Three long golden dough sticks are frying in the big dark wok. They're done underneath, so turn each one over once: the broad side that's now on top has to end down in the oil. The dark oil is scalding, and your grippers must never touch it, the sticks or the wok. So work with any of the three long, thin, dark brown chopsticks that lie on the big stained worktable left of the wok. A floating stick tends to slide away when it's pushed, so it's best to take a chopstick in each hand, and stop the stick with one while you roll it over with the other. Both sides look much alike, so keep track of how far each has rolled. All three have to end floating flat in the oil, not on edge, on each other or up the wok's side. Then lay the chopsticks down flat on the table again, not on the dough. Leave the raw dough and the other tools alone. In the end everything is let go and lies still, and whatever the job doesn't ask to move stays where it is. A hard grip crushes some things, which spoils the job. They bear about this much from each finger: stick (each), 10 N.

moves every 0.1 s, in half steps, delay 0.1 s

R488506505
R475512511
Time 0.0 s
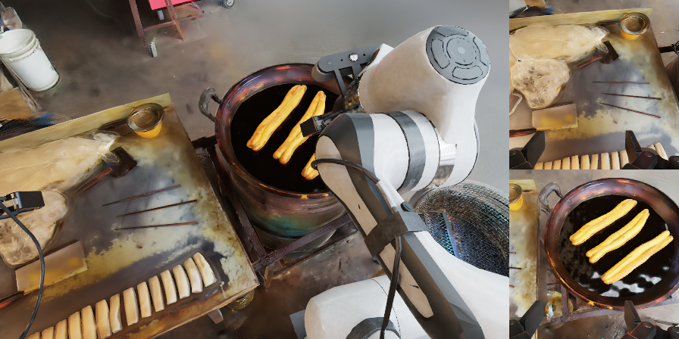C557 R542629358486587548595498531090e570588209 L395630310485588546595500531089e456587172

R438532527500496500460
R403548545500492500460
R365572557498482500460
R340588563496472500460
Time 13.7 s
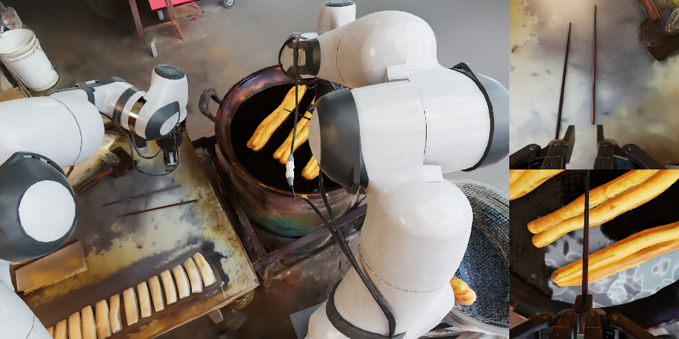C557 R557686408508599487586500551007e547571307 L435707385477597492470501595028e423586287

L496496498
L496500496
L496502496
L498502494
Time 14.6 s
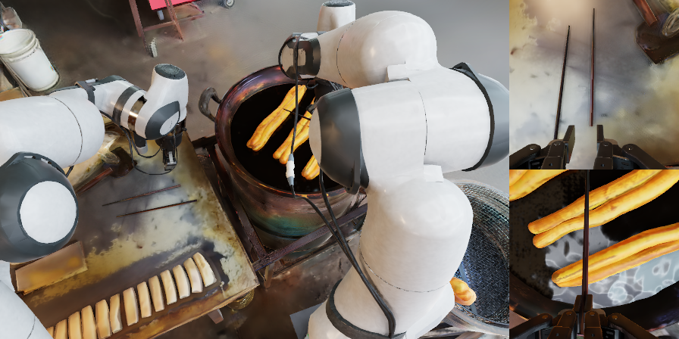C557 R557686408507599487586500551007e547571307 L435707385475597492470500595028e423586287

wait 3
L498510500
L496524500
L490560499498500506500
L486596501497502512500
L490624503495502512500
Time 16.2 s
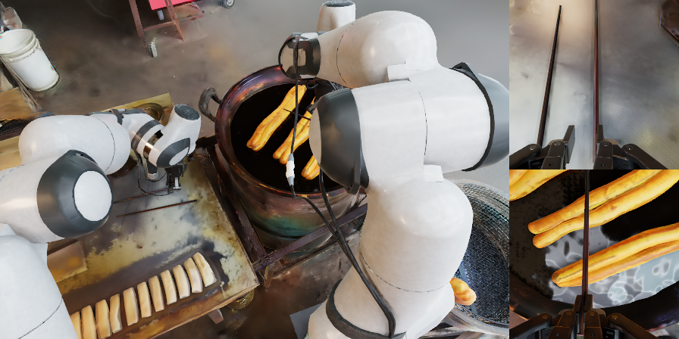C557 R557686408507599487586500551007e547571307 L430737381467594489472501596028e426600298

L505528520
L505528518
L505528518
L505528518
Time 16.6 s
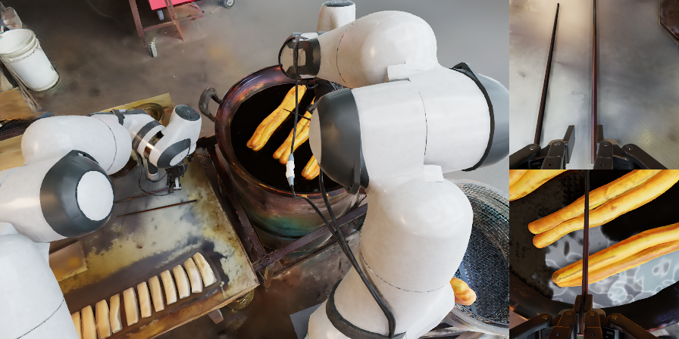C557 R557686408507599487586500551007e547571307 L430738382466594490472500596028e426600299

L505528518
L505528518
L505528518
L505526516
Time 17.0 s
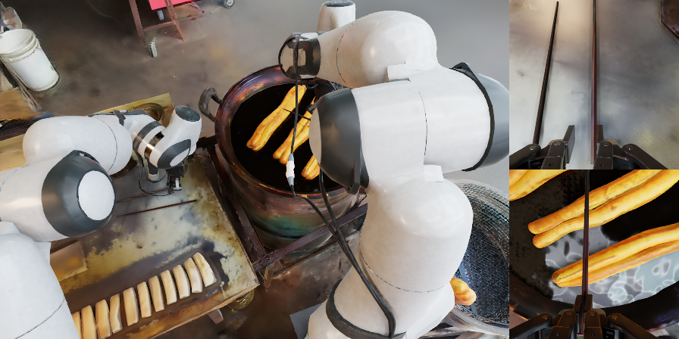C557 R557686408507599487586500551007e547571307 L431738382466594490472500596028e426601299

L503526516
L503526516
L503526516
L505526516
L505524516
L505524518
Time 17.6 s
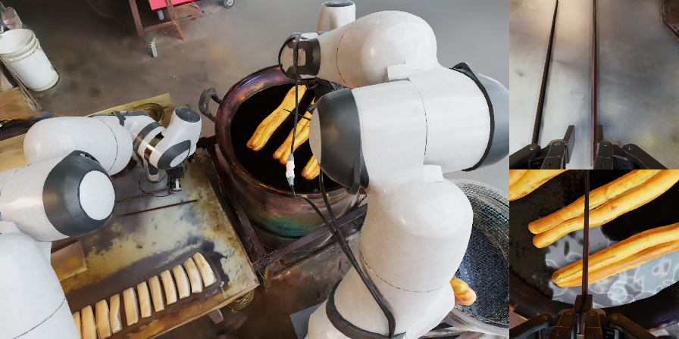C557 R557686408507599487586500551007e547571307 L430739382466594490472500596028e426601299

L505522516
L503516512
L502508506
L500508500
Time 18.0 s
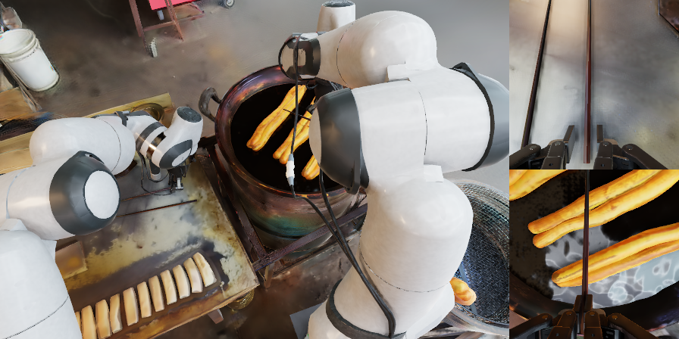C557 R557686408507599487586500551007e547571307 L431741384467594490471500596028e426604301

L500508498
L500508496
L500508496
L500508496
L500508496
L500508496
L500508496
L500508496
L500508496
L500502496
L500496496
L500496496
L500496496
L500496496500500498471
L500496496500500498471
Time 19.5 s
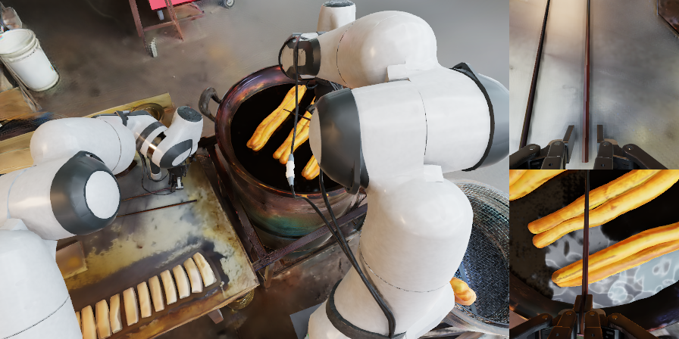C557 R557686408507599487586500551007e547571307 L431741384467594490471500596028e426604301

L500496496500500498472
L500498496500500498488
L500492494500500498492
L500492494500500498492
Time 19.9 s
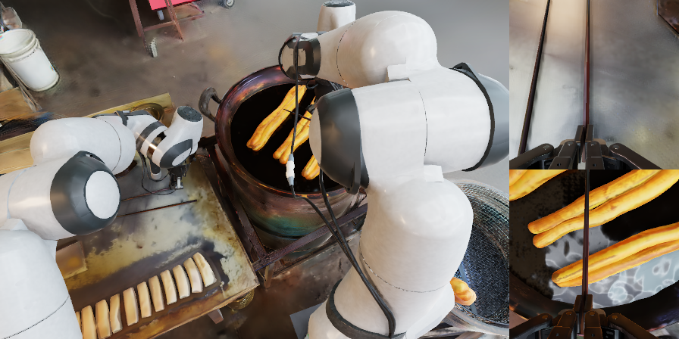C557 R557686408507599487586500551007e547571307 L431741385467594490471500596007e426604301

L500492494500500498492
L500492494
L500492494
L500492494
L500492494
L500492494
L500492492
L500492492
L503492490
L502492492
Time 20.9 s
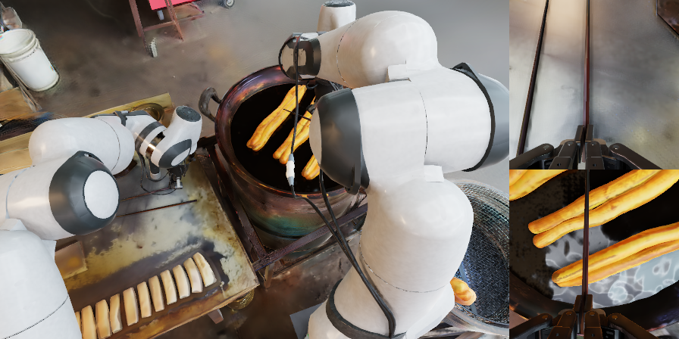C557 R557686408507599487586500551007e547570307 L431741385467594491471499596007e426604301

L502492494
L502494496
L502496498
hold
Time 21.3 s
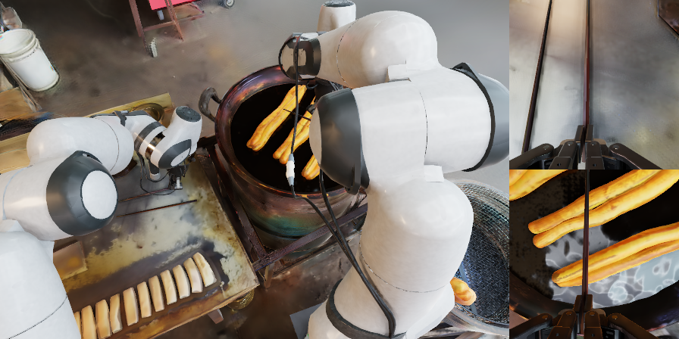C557 R557686408507599487586500551007e547570307 L431740384467594491471499596007e426603300

hold
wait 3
L502490496
L504480492
L513448479
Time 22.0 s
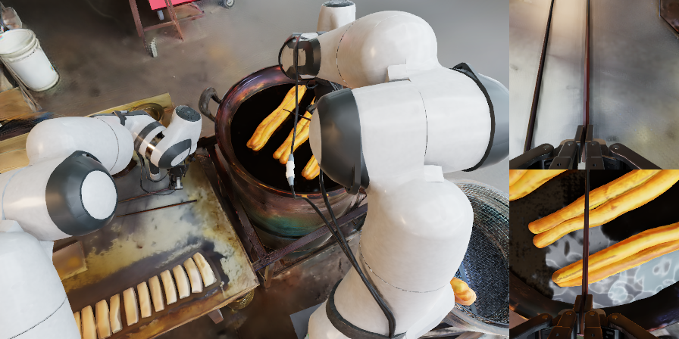C557 R557686408507599487586500551007e547570307 L431739384468594490471500596007e426602299

L518418465
L527370445502502502492
L530334430504500502493
L532308422512496501492
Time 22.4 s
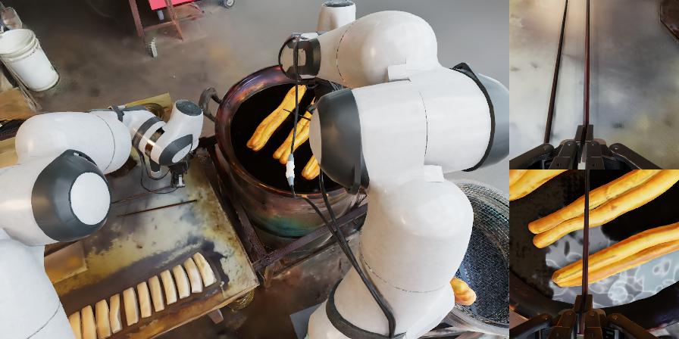C557 R557686408507599487586500551007e547570307 L436729381470595491470499595007e427594294

L530298420520492497492
L528296425531484492493
L530300436541480484493
L530306456552474473492
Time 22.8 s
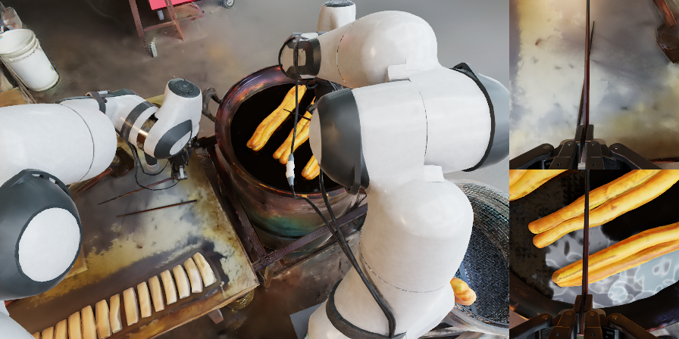C557 R557686408507599487586500551007e547570307 L444700372475597499464492593007e432574274

L530310470558470465492
L529324490559468455493
L528338506557468449493
L529360528551470443492
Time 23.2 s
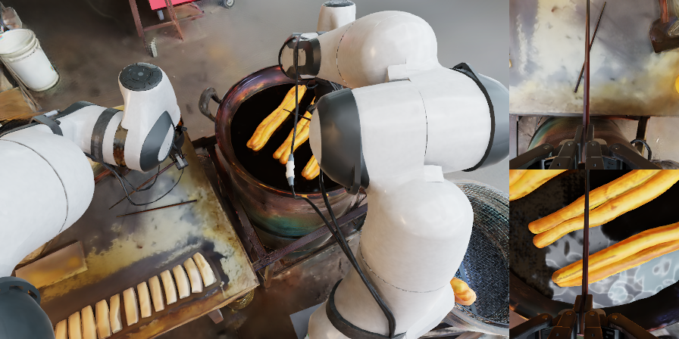C557 R557686408507599487586500551007e547570307 L452673369496597523445478581007e441562246

L532376544546470436493
L541394564538472432492
L548408579534472428492
L553420595528472425493
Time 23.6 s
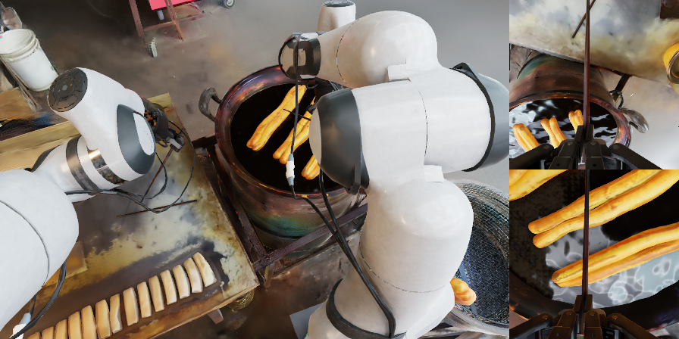C557 R557686408507599487586500551007e547570307 L457653375526583550423486563007e444561233

L558426611524472423493
L564438642520470423493
L569450666518468423493
L575472696518466427493
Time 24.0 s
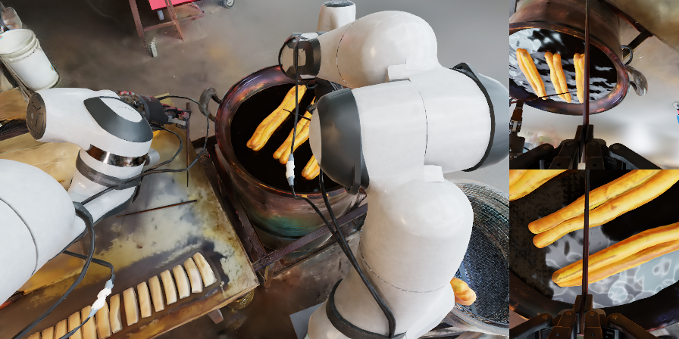C557 R557686408507599487586500551007e547570307 L464643385544563564414510550007e441561237

L580490717520466433493
L583512729521468445492
L585528733520472457492
L589548729520476471492
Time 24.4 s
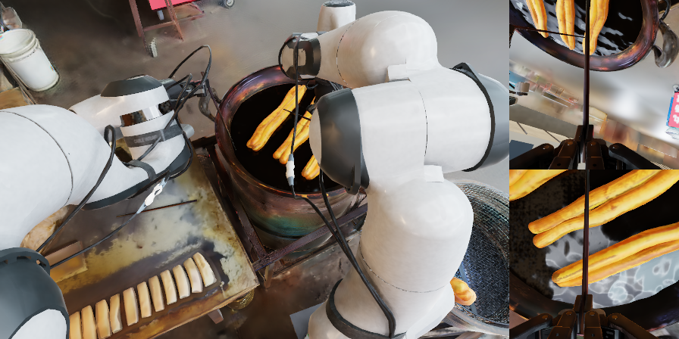C557 R557686408507599487586500551007e547570307 L475641409550539578414536537007e440566258

L592558723521480479493
L598574714521484489493
L603586704518488495493
L597588672512492499493
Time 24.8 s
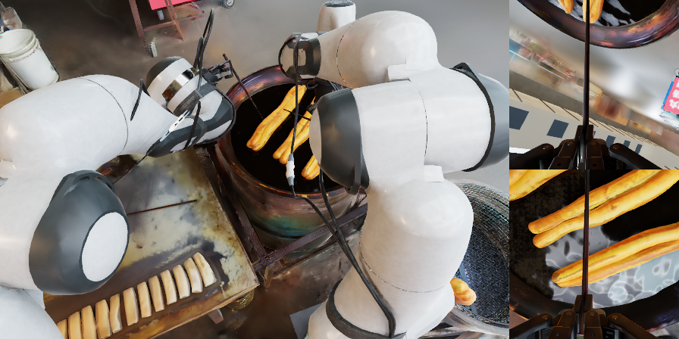C557 R557686408507599487586500551007e547570307 L488648436546525586416543533007e443581283

L590582643510494501493
L568562606506494502493
L550542579506496502493
L529518554506496502492
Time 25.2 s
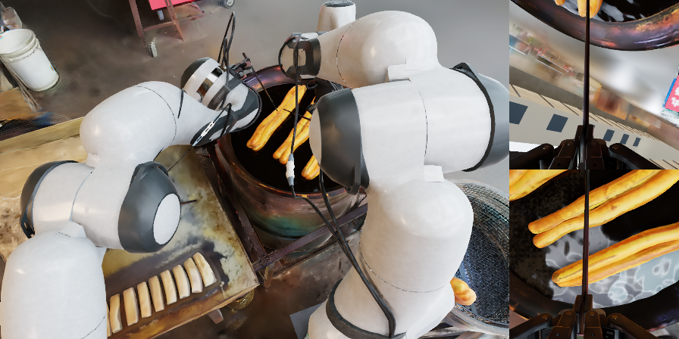C557 R557686408507599487586500551007e547570307 L500661453544522587416543532007e451600298

L516504537506496502493
L509500527
L507500518
L509504517
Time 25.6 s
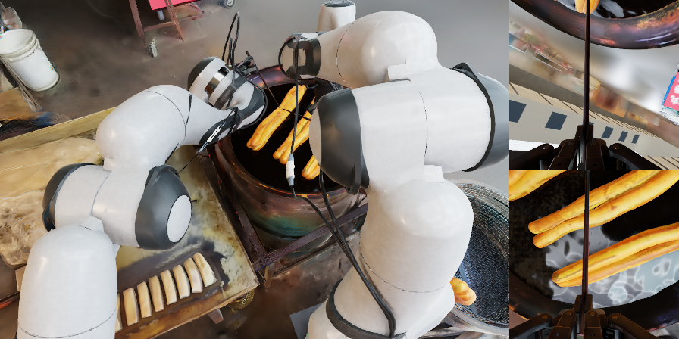C557 R557686408507599487586500551007e547570307 L502662457543521588415543531007e453606301

L511508515
L511506513
L509502513
L503496510
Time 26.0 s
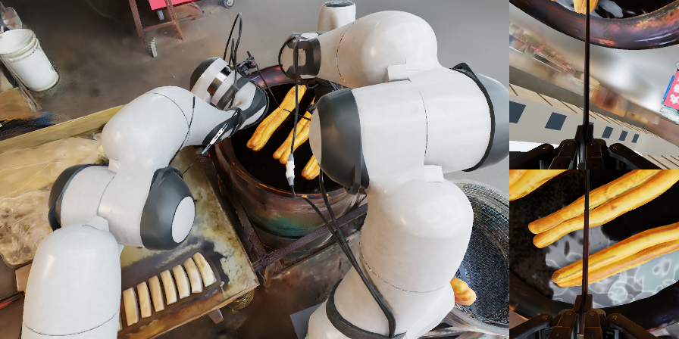C557 R557686408507599487586500551007e547570307 L503663458542521588415541531007e454608302

L498494506
L496494502
L496496498
L498498496
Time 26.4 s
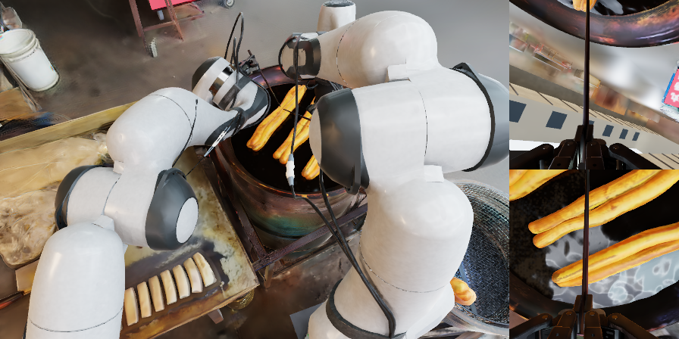C557 R557686408507599487586500551007e547570307 L503662459542520589414541532007e455610302

L498500496
L498500496
L498500496
L498500496
L500500496
L500500496
L498500496
L498500496
R526504501496500496494 L483506519
R550506505492498494494 L466514542
R554528499490498493494 L461538546
R552552493490498495494 L465564546
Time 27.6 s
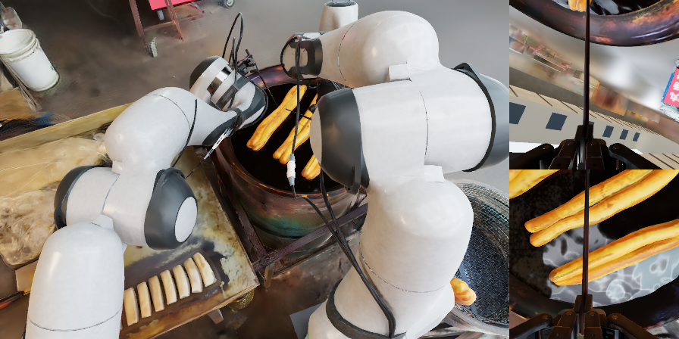C557 R560686408508599487587500550007e547571307 L500663460542521588414540532007e454611303

R532568498492496496494 L486574533
R514576507494496498494 L505570522
R497566518496496498494 L517542515502504496493
R485556523 L519516511
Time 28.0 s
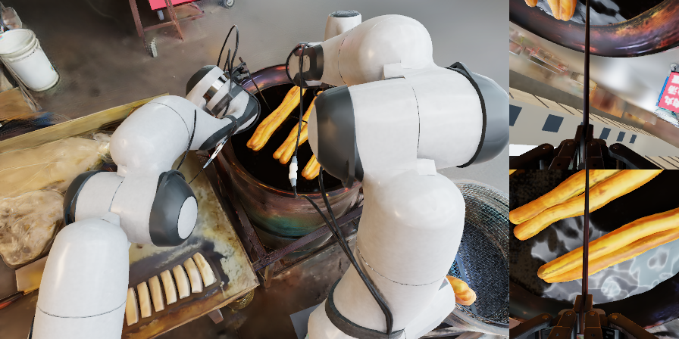C557 R564693407510598484587499550007e547572310 L496674463541522588414540530007e453618306

R474540529 L520500509
R470530534 L522498503
R466520540 L526500499
R466518544 L530502496
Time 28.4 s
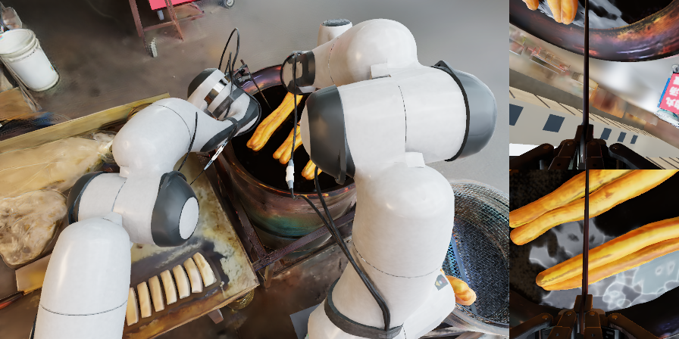C557 R561698408511598484586499551007e545574313 L497675463542522588414541530007e453620306

R480510535 L530500494
R495502522 L531500492
R510492509 L531494490
R518480501 L531488488
